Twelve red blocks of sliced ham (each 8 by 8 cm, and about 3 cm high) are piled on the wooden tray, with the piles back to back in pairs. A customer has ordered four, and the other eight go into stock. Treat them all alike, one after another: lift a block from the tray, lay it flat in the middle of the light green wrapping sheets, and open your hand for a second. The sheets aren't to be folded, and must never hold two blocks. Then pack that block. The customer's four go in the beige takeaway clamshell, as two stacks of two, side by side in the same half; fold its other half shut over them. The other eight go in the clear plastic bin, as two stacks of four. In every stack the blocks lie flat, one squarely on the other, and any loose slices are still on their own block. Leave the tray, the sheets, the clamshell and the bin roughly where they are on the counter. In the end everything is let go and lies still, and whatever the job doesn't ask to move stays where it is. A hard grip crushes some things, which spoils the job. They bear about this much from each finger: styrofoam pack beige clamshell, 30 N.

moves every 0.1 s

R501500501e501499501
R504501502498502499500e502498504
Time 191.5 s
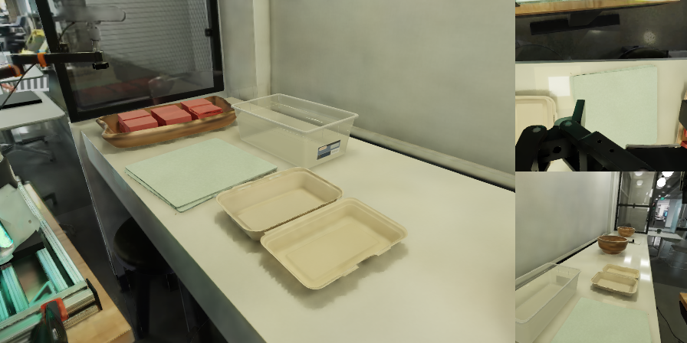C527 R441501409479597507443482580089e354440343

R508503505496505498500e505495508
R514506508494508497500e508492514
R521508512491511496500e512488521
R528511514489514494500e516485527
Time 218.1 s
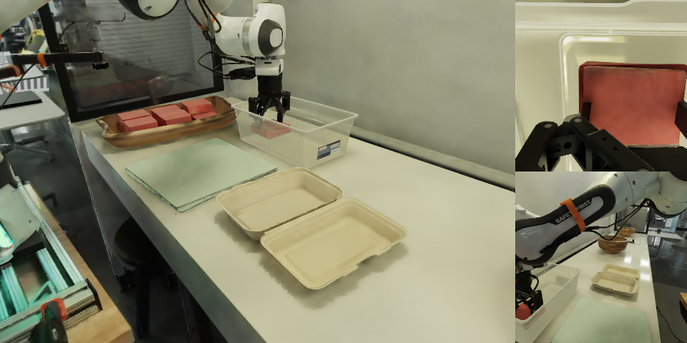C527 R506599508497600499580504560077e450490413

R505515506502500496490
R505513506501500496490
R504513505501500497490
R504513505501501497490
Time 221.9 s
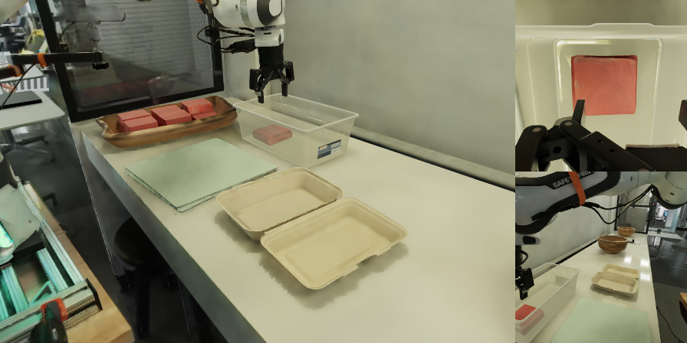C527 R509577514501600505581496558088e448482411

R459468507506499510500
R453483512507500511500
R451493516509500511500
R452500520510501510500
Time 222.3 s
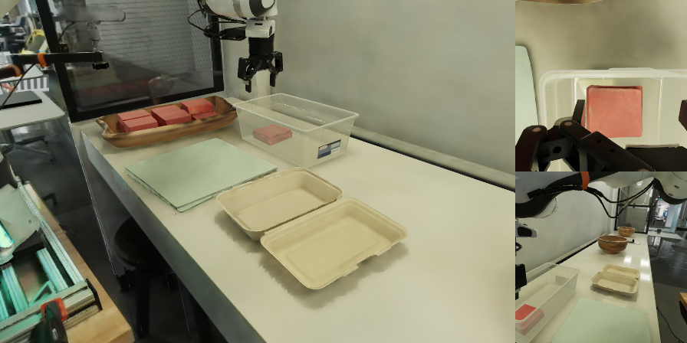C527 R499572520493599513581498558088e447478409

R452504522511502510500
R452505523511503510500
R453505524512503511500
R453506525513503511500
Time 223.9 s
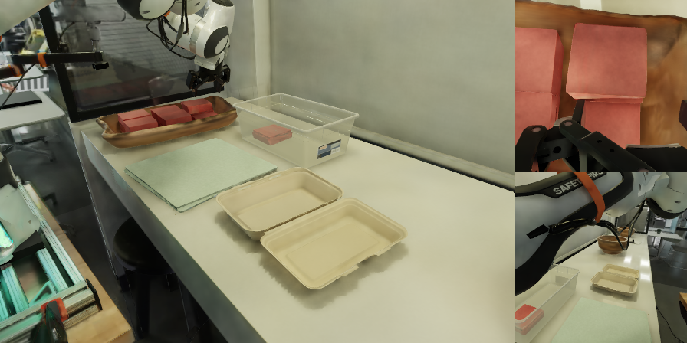C527 R451581554472585544584500554088e446487416

R474508527
R480508524
R489505516
R493506513
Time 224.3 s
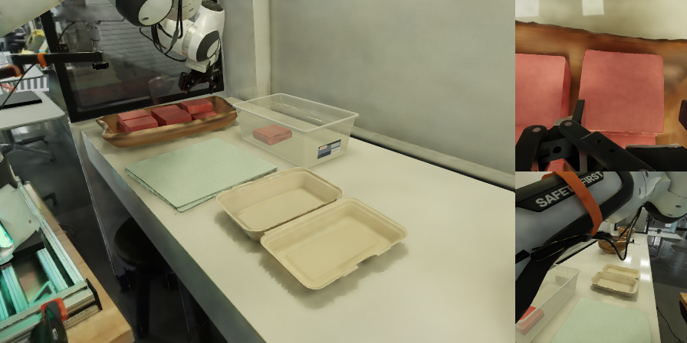C527 R443584562471585544584501554088e443490423

R495507511
R494507510
R494507510
R494506509
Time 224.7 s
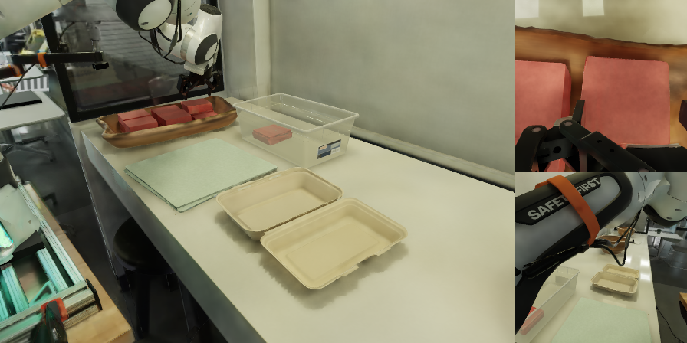C527 R441586563471585544584501554088e441492425

R496507508
R498507507
R499508506
R500506505
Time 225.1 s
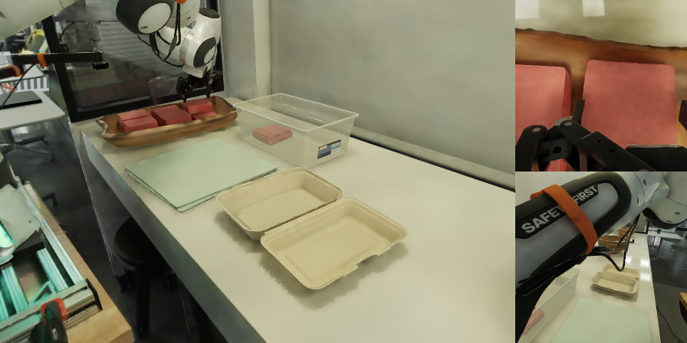C527 R440588565471585544584501554088e441494426

R500504504
R501501504
R501500503
R501499503
R501499503
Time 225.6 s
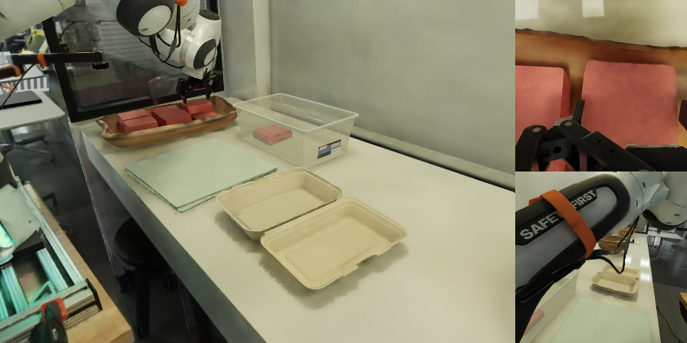C527 R440589565471585545585501553088e441495426

R501499502
hold
hold
hold
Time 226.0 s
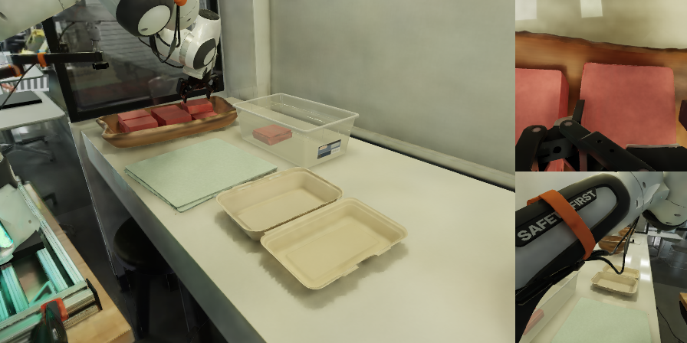C527 R440589566472585545585501553088e440495427

hold
R501503500500502499500
R501506500500503499500
R500510500
R499511499
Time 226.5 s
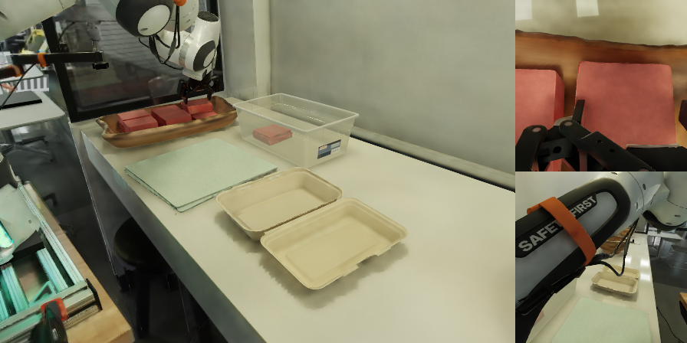C527 R440591566474585546586500550088e440495427

R499508499
R498508499
R498509499
R498508499
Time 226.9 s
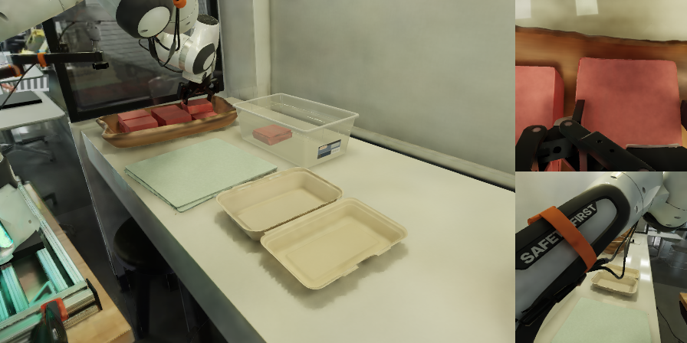C527 R440593566474585546587500550088e439496428

R497508499
R497508499
R497506499
R498504499
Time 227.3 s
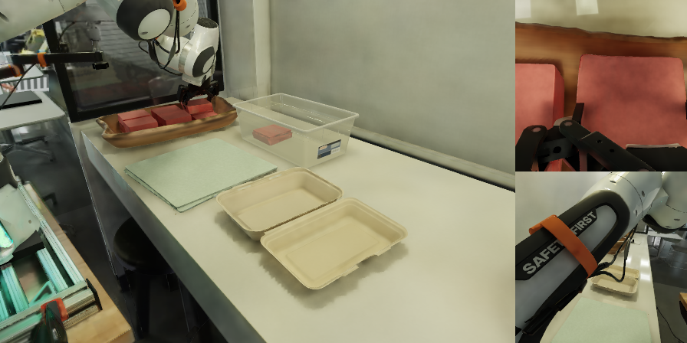C527 R440595566474585546587500550088e439497428

R498502499
hold
hold
hold
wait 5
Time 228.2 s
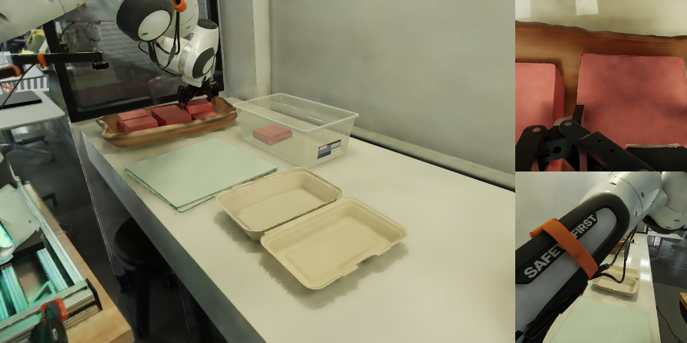C527 R440595566474585546587500550088e440497428

R499500499500500501460
R499500499500500501460
R499500499500500501460
R500500499500500501460
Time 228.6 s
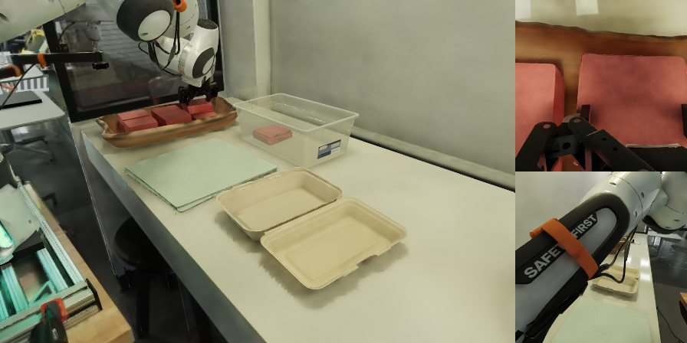C527 R439595566474585546587500550078e440497428

R500500499500500501460
R500500499500500501460
R500489499
R500478499
R501464495
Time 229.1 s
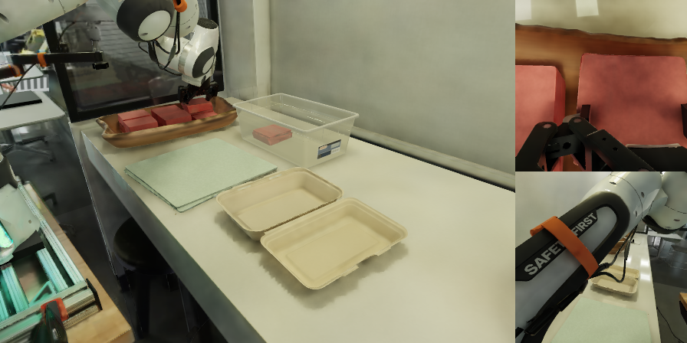C527 R439594566473584547587500550078e440496427

R504453491
R508450478
R511452467497499499490
R514463455496499499490
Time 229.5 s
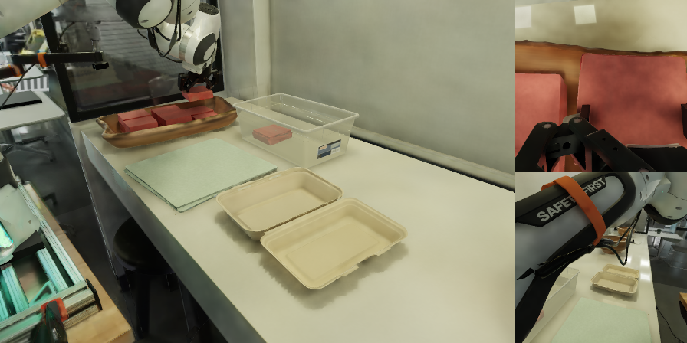C527 R441583565473583549587499549078e442491424

R516473448496499499490
R515484443496499499490
R514489442497499499490
R513491444
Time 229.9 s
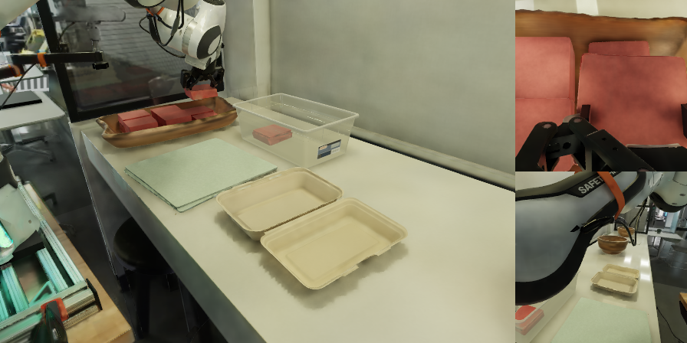C527 R448579550473584547587501548078e447482412

R512492446
R510492446
R509492447500498498490
R508492447500497498490
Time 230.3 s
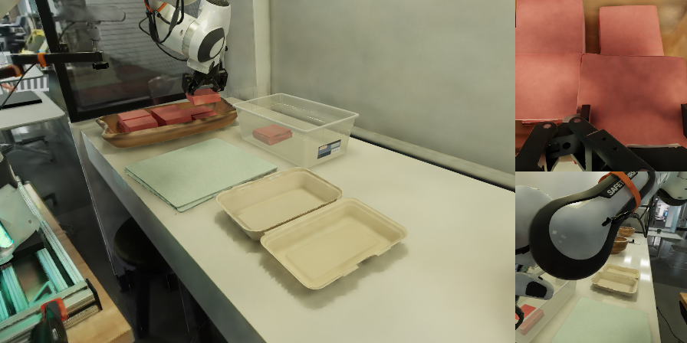C527 R451580535473584546587502549078e451477401

R507492447500497498490
R507492448500497498490
R506493448501497498490
R506493447501497497490
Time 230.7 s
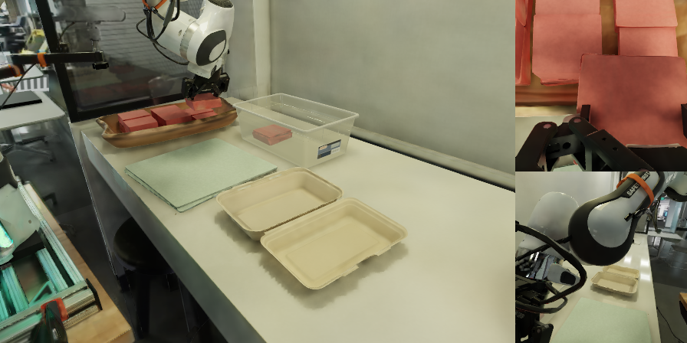C527 R453580521471584546587502550078e453473389

R505494448501496497490
R505494448500496497490
R505495448500496497490
R505495450500496497490
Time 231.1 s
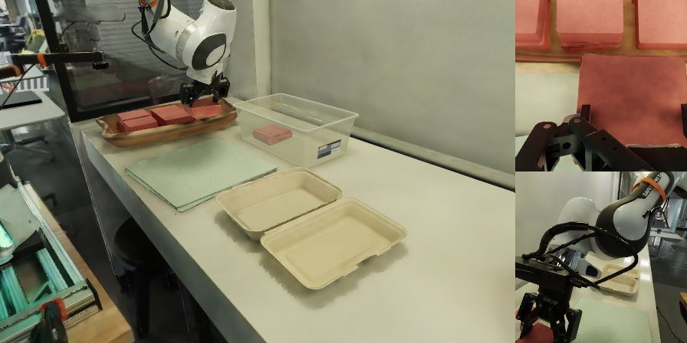C527 R454581508470584545585503552078e453470379

R505496449500496497490
R504496449500496497490
R504496450500496497490
R505497449500496497490
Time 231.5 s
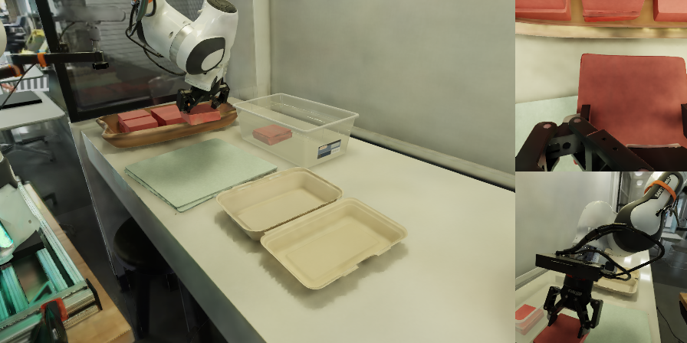C527 R455581491469584545584503554078e451467365

R505498449500496496490
R505499449500496496490
R505501449499495496490
R505502448499495497490
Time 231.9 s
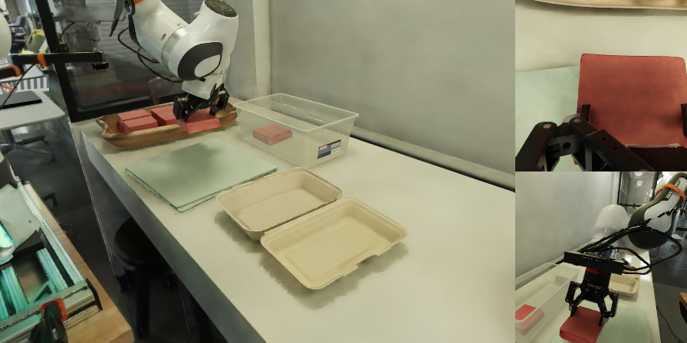C527 R456582477468583545583502555078e448465354

R505503449499495497490
R505511452499495497490
R505518456499495497490
R504515470499495497490
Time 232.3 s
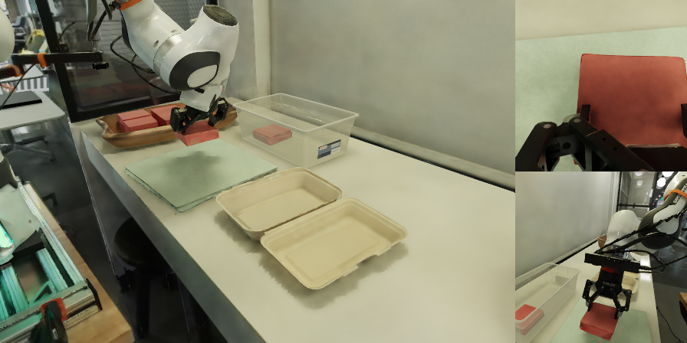C527 R456586464468584544582501557078e445465345

R504520479499496498490
R505523486499496498490
R506525490500497498490
R506519496501497498490
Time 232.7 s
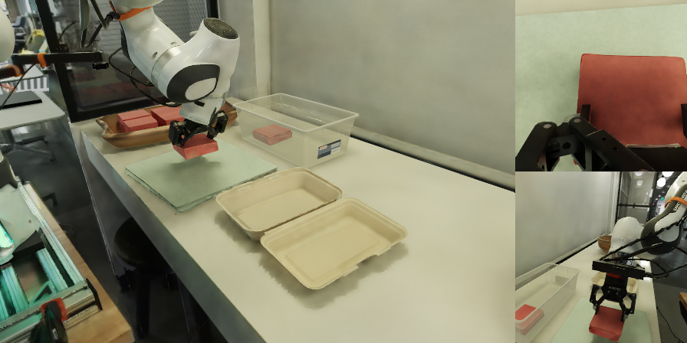C527 R456592458467585542581502558078e446466344

R506517501501497498490
R506515504501497498490
R508516504501498497490
R510515505501498497490
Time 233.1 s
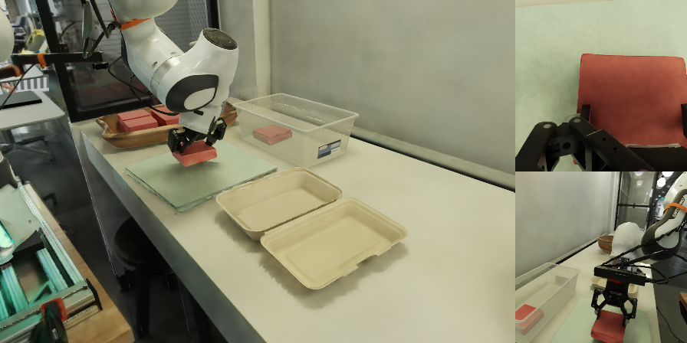C527 R454596457467585542581503559078e447468345

R511514504501498497490
R511513505501498498490
R511512505502498498490
R511513505502498498490
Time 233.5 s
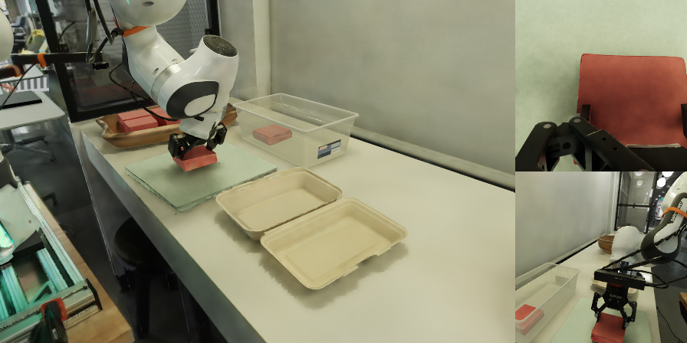C527 R454599457467585542581503559078e448469346

R511510505502498498490
R511508505501498498490
R511505505501498497490
R511504505501498497490
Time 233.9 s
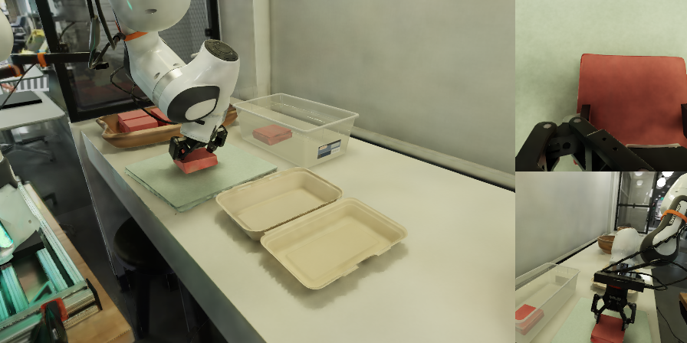C527 R454601457467584542581502559078e450471346

R510504504501498497490
R510504504501498497490
R509503503
R506502503
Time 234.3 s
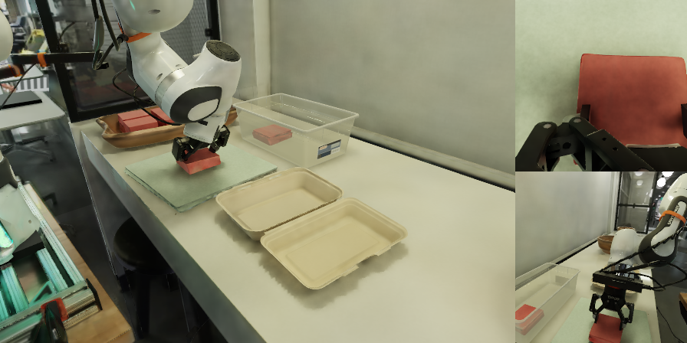C527 R457601458468585543580500560078e450471347

R503501502
hold
hold
hold
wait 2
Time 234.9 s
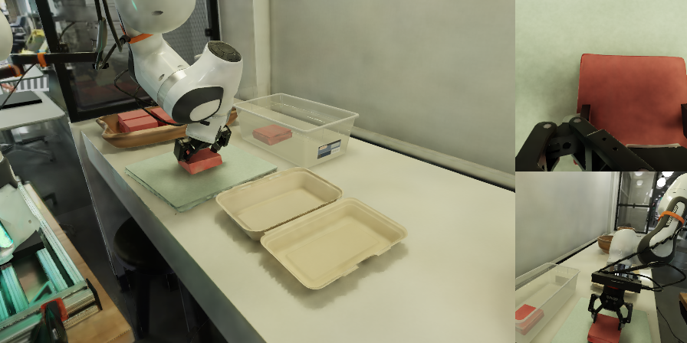C527 R457602458468585543580500560078e451472348

R500499499500500500514
R500499499500500500511
R500499499500500500511
R499499499500500501505
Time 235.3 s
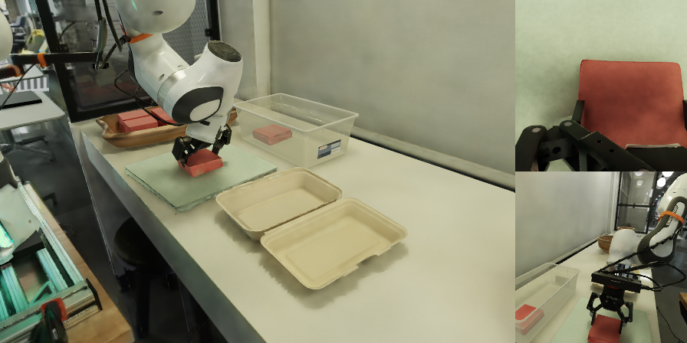C527 R457602458468585543580499560089e451471348

R499500498496500498500
R499501498492500495500
R500502497486500490500
R501503496480501486500
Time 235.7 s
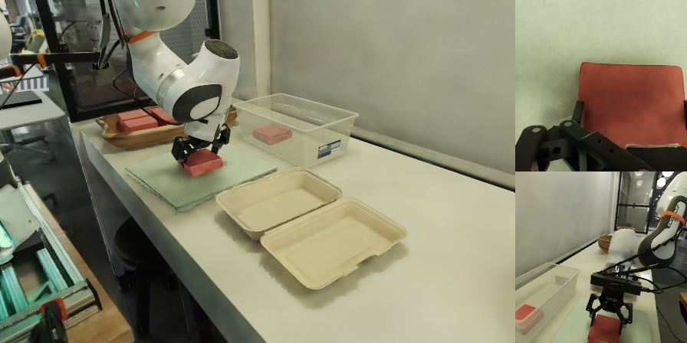C527 R457603459471587539579499561089e450469353

R503502494476501483500
R505499492474501481500
R509497490473501479500
R512495490474502478500
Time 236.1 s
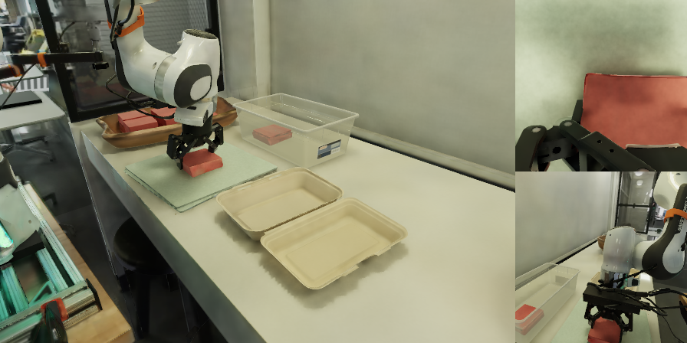C527 R455605459483597519578501562089e444458374

R513494490478502481500
R512494490481503484500
R512494489487503489500
R511495489491503493500
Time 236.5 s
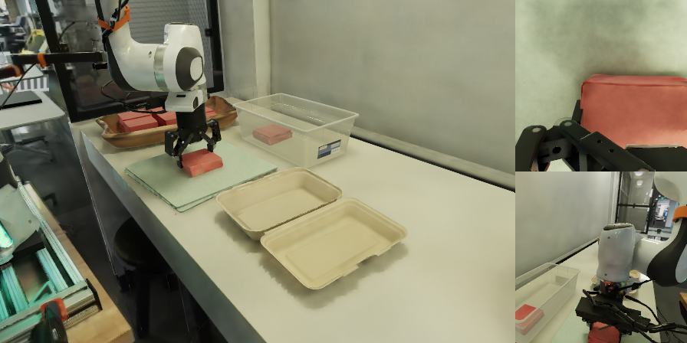C527 R456605459496600504578500562089e436451387

R510496489494503496500
R508497490495502497500
R507497491496502497500
R505497492496502497500
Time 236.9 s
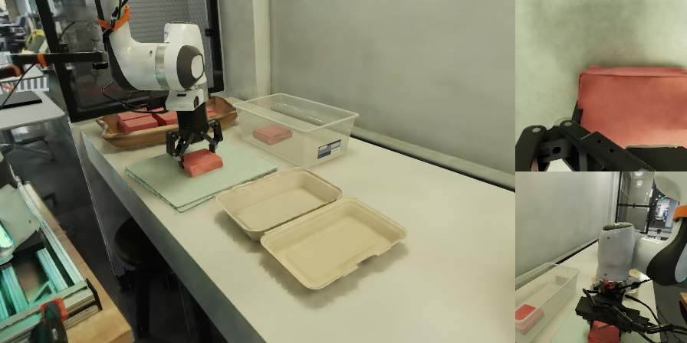C527 R457605458498600502579500561089e435451388

R504497495497502498460
R502497497498501498460
R501498499499500499460
R500500499499500500460
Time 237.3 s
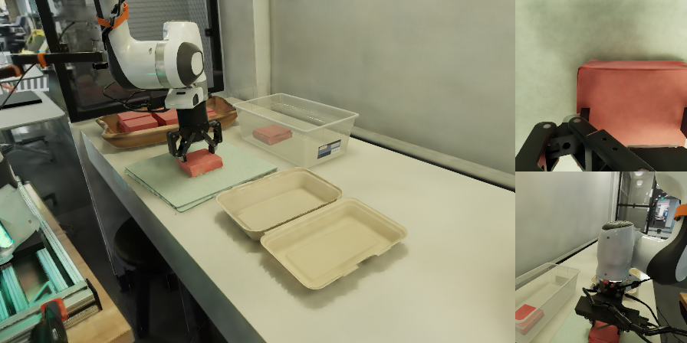C527 R458604457500600500580500560078e434450389

R500500500500500500460
R500500500500500500460
R500489500
R500478500
R499464500
